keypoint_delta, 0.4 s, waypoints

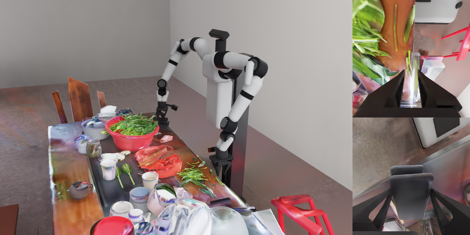R -98 817 2206, -1 100 1, -12 1 -99, 84. L 216 812 1436, 2 100 0, 94 -2 35, 30. Camera 860, 0 34 94, 100 0 0

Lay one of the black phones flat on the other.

R505518510499501489502499508 L500500499496500500504500504
